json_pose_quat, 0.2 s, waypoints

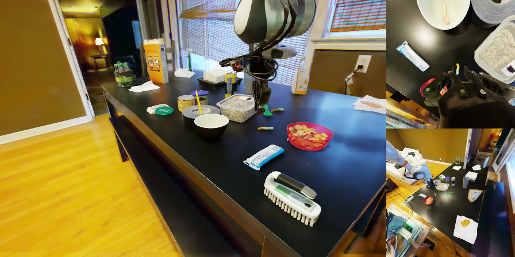R 502 -32 82, -1 -2 -100, 75 -66 0, 32. Camera 154 506 322, 73 -53 -44, -61 -79 -6
{"arm": {"position": [0.502, -0.032, 0.082], "rotation": [0.005, 0.911, 0.411, -0.008], "gripper": 0.032}}

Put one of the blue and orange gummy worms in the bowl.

{"arm": {"position": [0.490, -0.048, 0.087], "rotation": [0.001, 0.917, 0.398, 0.001]}}
